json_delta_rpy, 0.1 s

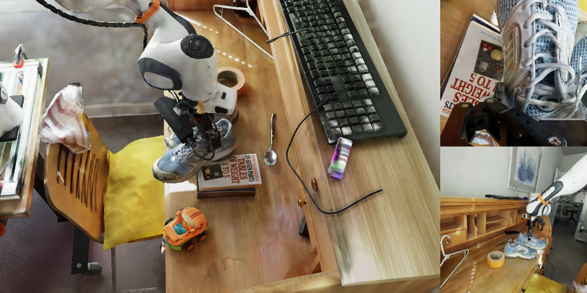R 613 -199 253, 0 0 -100, -43 90 0, 88. Camera 582 -834 1171, 7 55 -83, 99 -12 0

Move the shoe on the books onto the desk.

{"arm": {"grip": 0.96}}
